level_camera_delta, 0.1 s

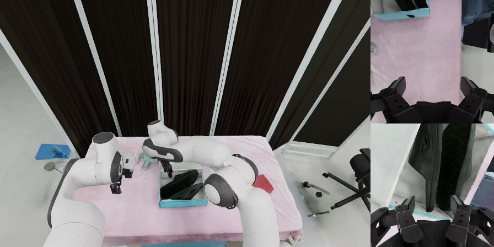R -78 995 581, 20 92 -33, 46 -39 -80, 57. L -279 844 434, -1 100 -1, -4 -1 -100, 85. Camera 1165, 2 71 70, 100 -2 0

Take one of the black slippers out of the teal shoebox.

R506524491500500500501 L501500500500500500500
